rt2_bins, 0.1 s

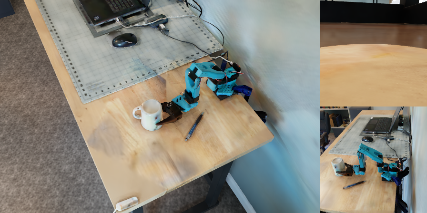R 291 24 40, 99 11 0, -11 99 -1, 73. Camera 585 578 1024, -28 -50 -82, -87 49 0

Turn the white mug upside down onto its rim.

0 128 130 128 128 127 129 52
